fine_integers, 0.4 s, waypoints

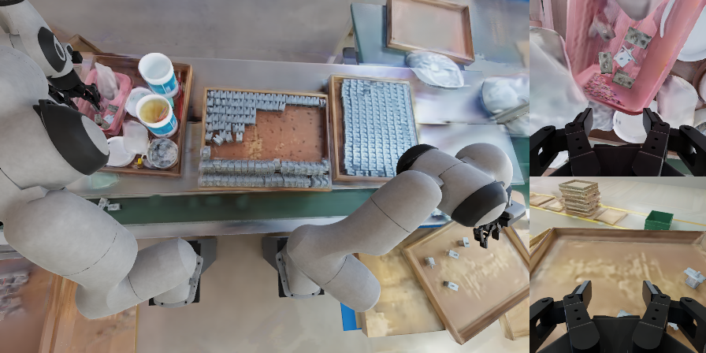R 33 -957 112, -78 -38 -51, -44 90 0, 58. L 531 526 167, -25 3 -97, 11 -99 -5, 58. Camera 82 0 960, 24 -11 -96, -3 -99 10
3271,-95685,11187,4762,-20594,2685,5823,53115,52582,16696,-30716,-1868,3849,5767

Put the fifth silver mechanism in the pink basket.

3279,-95675,11203,4759,-20588,2695,5785,53089,52582,17000,-30705,-1904,3688,5758
